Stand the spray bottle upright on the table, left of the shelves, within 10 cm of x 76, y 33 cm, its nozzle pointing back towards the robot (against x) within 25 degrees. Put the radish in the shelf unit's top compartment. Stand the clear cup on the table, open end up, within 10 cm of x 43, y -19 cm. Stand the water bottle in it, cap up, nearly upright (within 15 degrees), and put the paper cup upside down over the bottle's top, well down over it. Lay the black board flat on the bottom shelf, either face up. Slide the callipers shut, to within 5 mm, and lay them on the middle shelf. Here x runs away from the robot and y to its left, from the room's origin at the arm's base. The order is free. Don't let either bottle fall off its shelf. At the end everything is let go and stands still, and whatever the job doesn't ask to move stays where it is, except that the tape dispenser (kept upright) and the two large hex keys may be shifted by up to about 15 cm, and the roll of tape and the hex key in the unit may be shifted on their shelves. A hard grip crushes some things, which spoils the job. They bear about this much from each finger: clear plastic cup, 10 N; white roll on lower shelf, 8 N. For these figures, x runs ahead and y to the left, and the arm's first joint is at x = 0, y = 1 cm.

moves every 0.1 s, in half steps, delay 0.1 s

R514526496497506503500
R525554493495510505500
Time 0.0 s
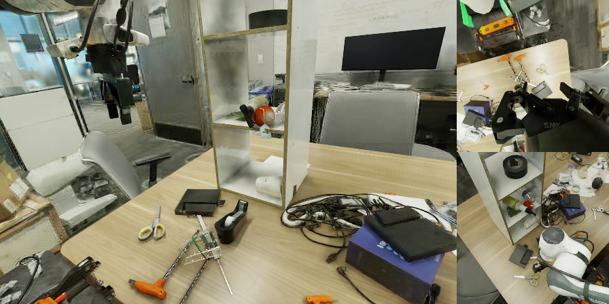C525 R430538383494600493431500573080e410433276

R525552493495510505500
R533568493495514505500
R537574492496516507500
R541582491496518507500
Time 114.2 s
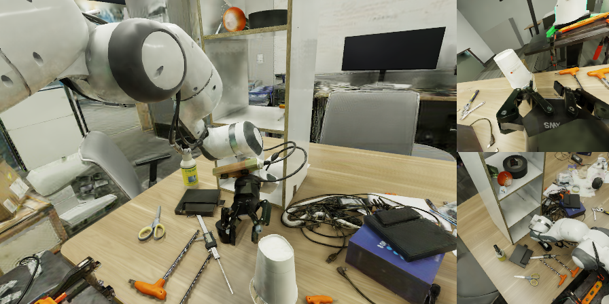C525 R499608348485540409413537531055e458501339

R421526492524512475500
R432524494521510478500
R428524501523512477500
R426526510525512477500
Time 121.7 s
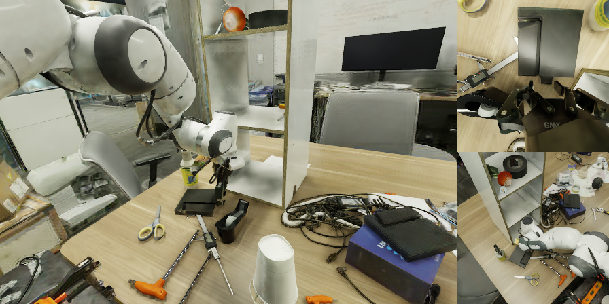C525 R483635431487599499515503599055e450500344

R498534521505502496500
R497534519505502496500
R499530519505502496500
R499528519505502496500
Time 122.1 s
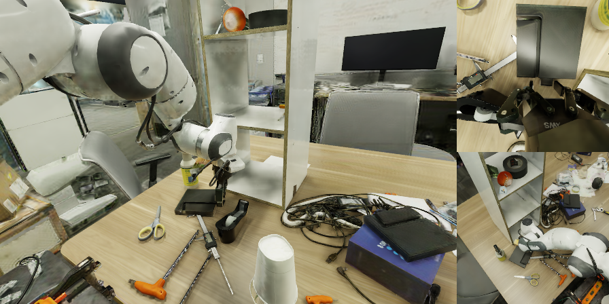C525 R482637431487599499515503599055e450502344

R499522519505502496500
R499520519505502496500
R499518519505502496500
R498516517505502496500
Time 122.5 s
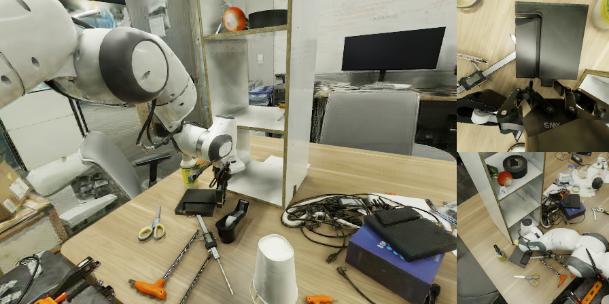C525 R482638431487599499515503599055e450503344

R498516517505502496500
R498516515505502496500
R500516515505502496500
R499512511
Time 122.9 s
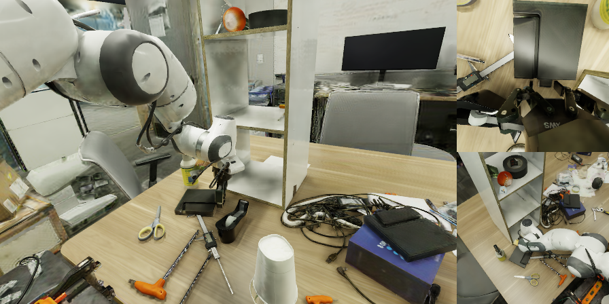C525 R482639432488599500515502599055e449504345

R500508506
hold
hold
R502496499
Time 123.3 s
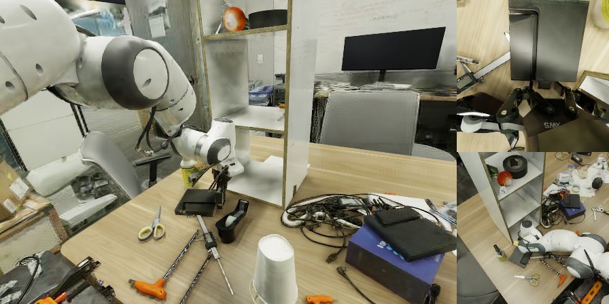C525 R482641433488599501515500599055e449506345

R499496498
R499496498
R499498496
R499498496
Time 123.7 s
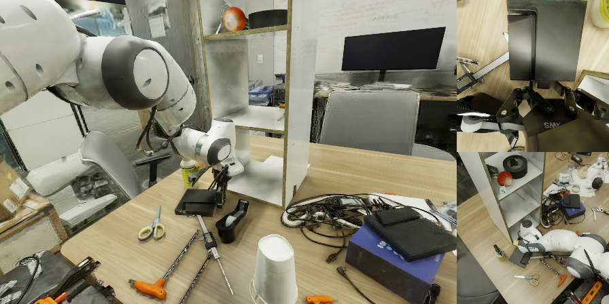C525 R482641434489599502516500599055e449506345

R499498496
R499498496
R499498496
R499498496501500502460
R499498496501500502460
R499498496501500502460
R499498496501500502460
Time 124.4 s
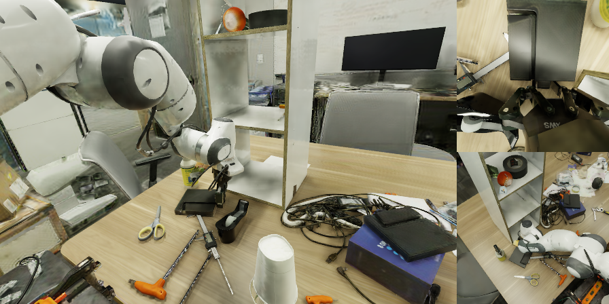C525 R482641434489599502516500599040e449506345

R499498496499500502463
R499498496498500501463
R499498496498498501463
R499498496
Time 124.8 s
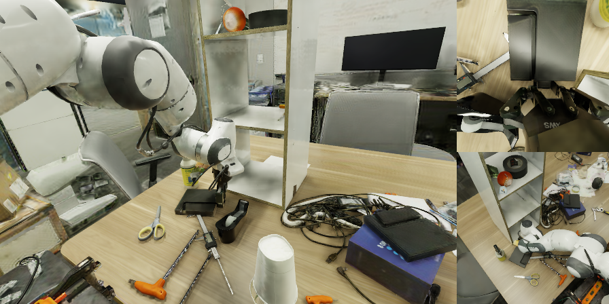C525 R482641434488599502516500599037e449505345

R499498496
R499498496
R499498496
R495472497
R493448498
R487422497
R480402495
R468390488
R458388482
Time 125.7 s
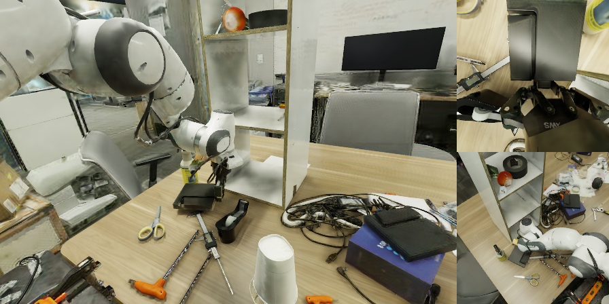C525 R481632434488599502515500599037e449499344

R446388475
R436388470
R428390466
R426392464
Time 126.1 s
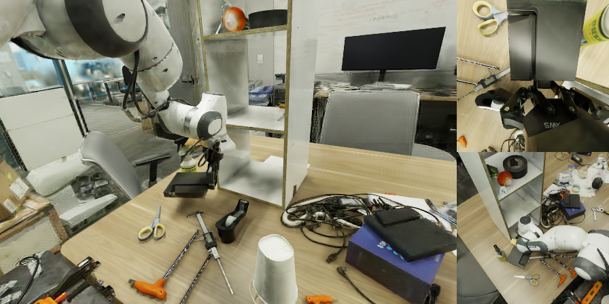C525 R475617433488599502513500599037e445484341

R424392463
R424394463
R447422471
R469450479
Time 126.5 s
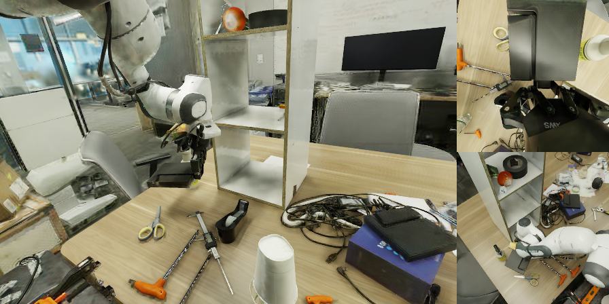C525 R464603429488599501513501599037e439471336

R491474488502506499490
R501490496502506499490
R505496503502506499490
R506494509
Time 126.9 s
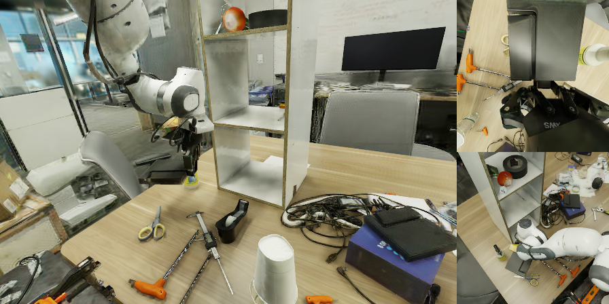C525 R460599426487599500513502599037e437466333

R507494511
R505494511
R503496510
R502498508
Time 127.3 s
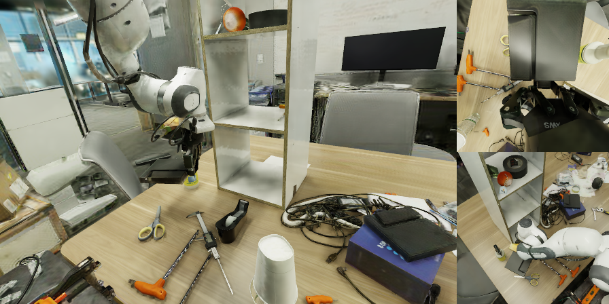C525 R461598426487599501515501599037e437465333

R499500504
hold
hold
hold
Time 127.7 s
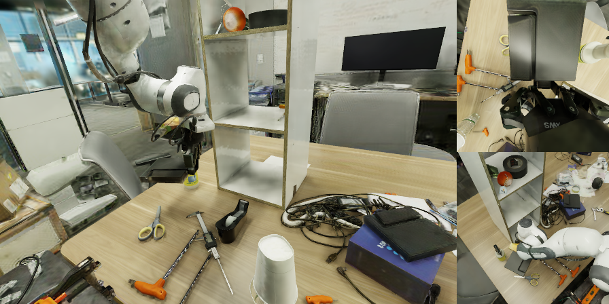C525 R461598427488599502515500599037e437465333

hold
hold
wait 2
R516506489502516499490
R532510479502532501490
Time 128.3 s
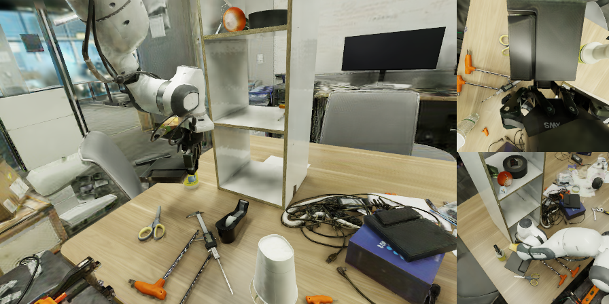C525 R461598427488599502516500599037e437465333

R542510466504544501490
R546508454504550501490
R542502449504552501490
R539496446505554503490
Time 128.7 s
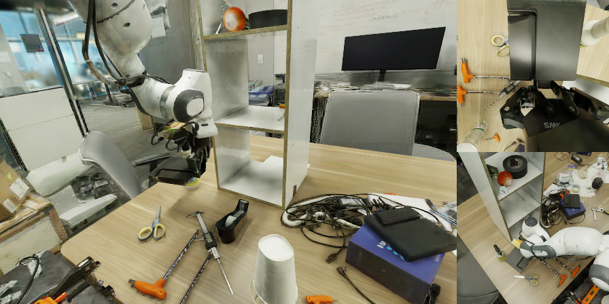C525 R468600424489599507537498593037e437465332

R535492445505554503490
R535490445505554503490
R535492447505554505490
R533494447505554505490
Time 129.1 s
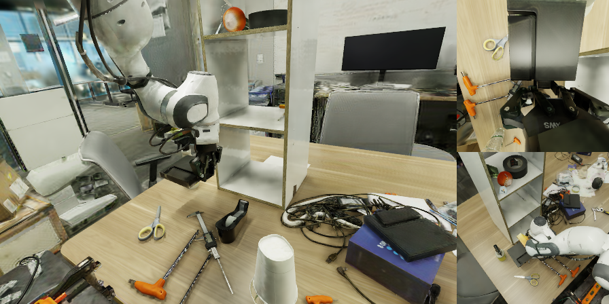C525 R475601418491599512562496579037e438462330

R534498451507552504490
R535502453507552504490
R534506458507552504490
R533508460505552505490
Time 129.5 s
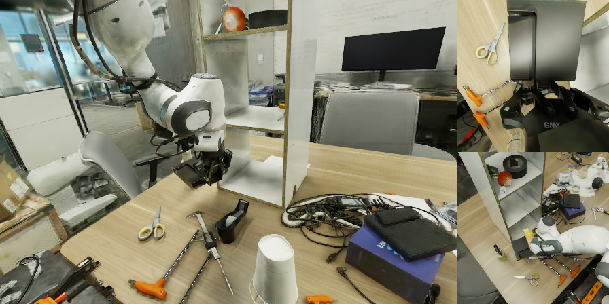C525 R482602412494598518581494558037e438460328

R534512466505552505490
R533514470507554504490
R533518477507554504490
R532524481507552504490
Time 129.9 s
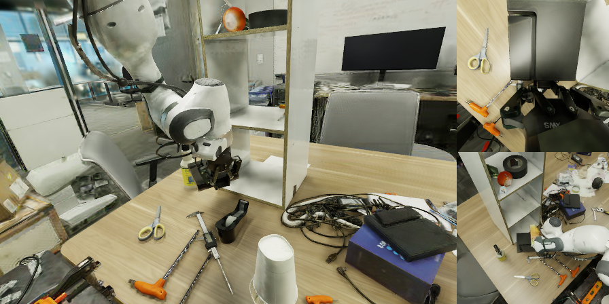C525 R487603407498597522594494533037e439460328

R531530485507552504490
R532534489507552504490
R529536494507552504490
R529536498507552504490
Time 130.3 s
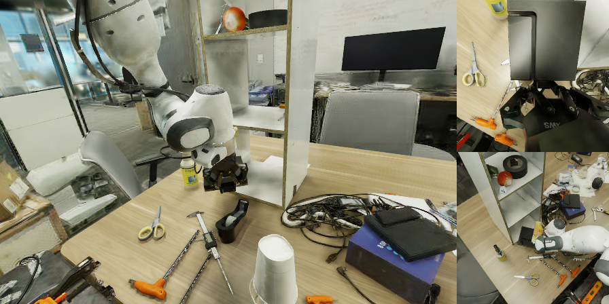C525 R492606404503597526600495506037e440462329

R524534506507554504490
R522530513507554504490
R519526526507550504490
R520524536507544504490
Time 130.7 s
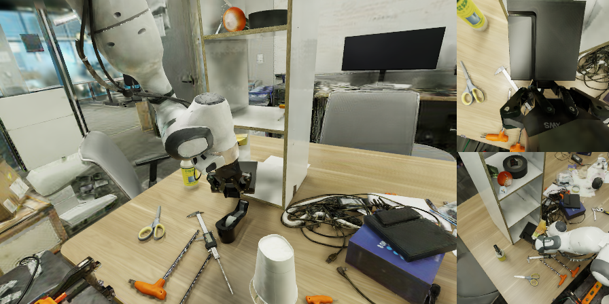C525 R496610402508596527597498477037e440465331

R527528561505530503490
R535536582504516499490
R528534573502508499490
R527548578
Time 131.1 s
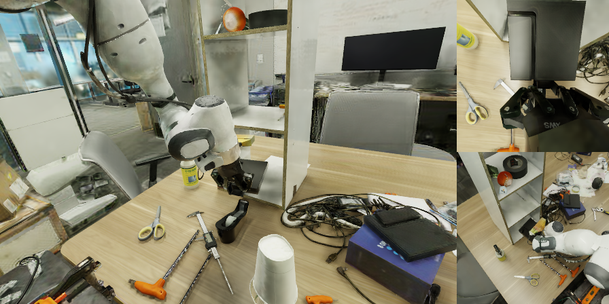C525 R499611408512595529592499462037e438469335

R528558579
R527554567
R530558573
R532564578497496503490
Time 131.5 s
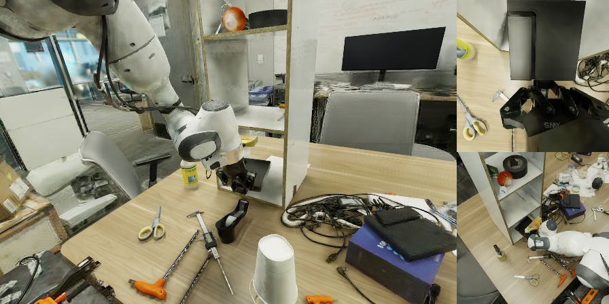C525 R503616417513595529591500460037e438477340

R527556567497494503490
R530560573496494501490
R531564575496496501490
R526556565
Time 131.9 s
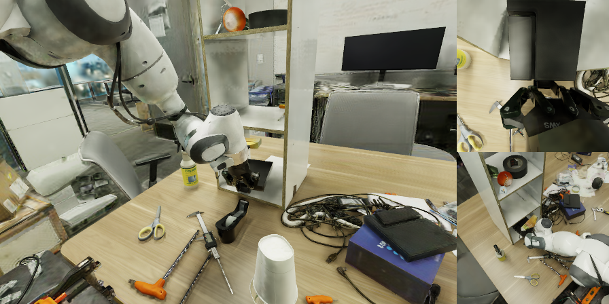C525 R506622426512595529592500460037e439487344

R526558564
R522556556
R520552551496496501490
R518548545496496501490
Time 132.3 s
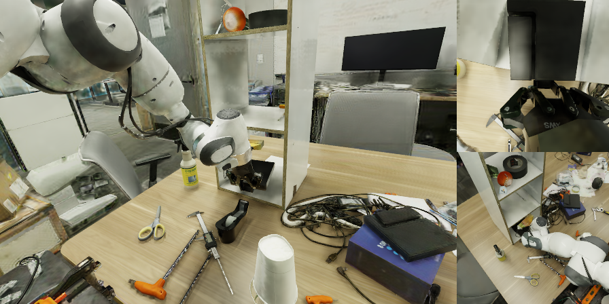C525 R509627434512595530592501460037e440497347

R516542535496496501490
R514540527496496501490
R512538520496496501490
R511536516494496502490e504556505
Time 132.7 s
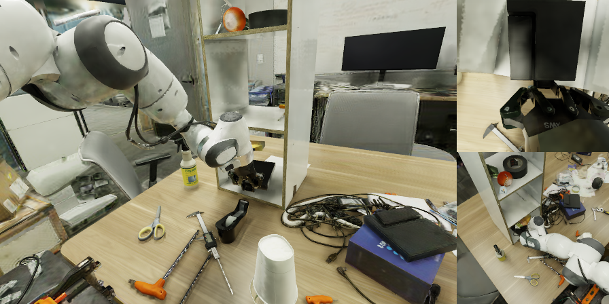C525 R511630439513594530592500460037e440505348

R510536514494496502490e501556504
R508536514
R502538516
R499534513
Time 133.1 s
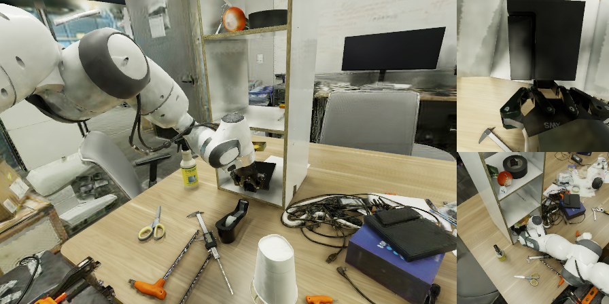C525 R513632441513595529592499461037e440509349

R498530507
R499526502
R498522501
R498520499
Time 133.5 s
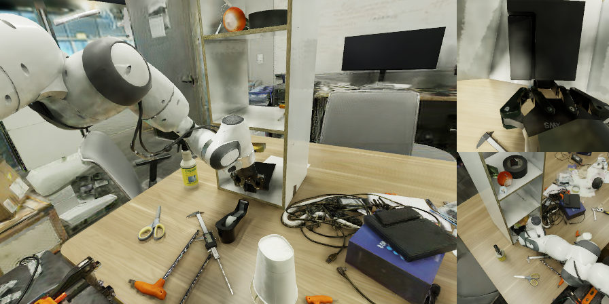C525 R513633442514595529592498462037e440511349

R498520499
R498518499
R500514500
R502508499
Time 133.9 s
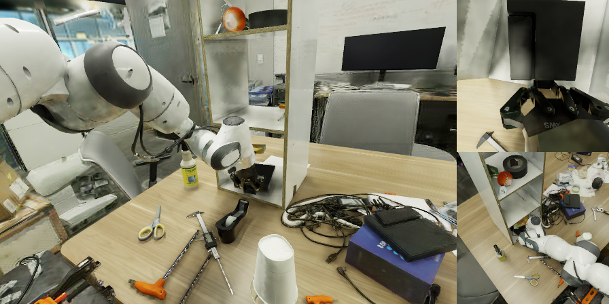C525 R512635442512595528592499462037e440513349

hold
hold
R500496500
R498496501
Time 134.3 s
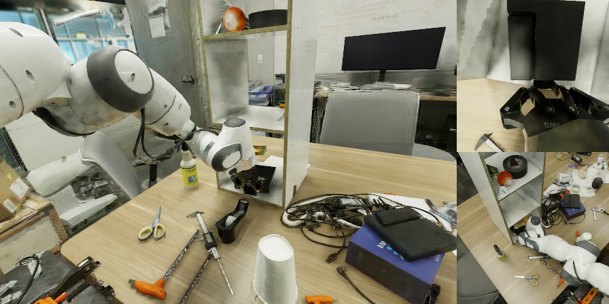C525 R513636442512595528592499462037e441514349

R496498499
R496498499
R496498499
R496498499
R496498499
R496498499
R496498499501500502518
R498498499501500502518
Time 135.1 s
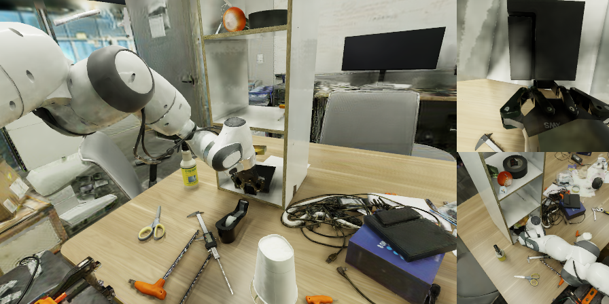C525 R513636442512595528592500462037e441514349

R498498499501500502518
R499498498500500500512
R499500496
R498502494
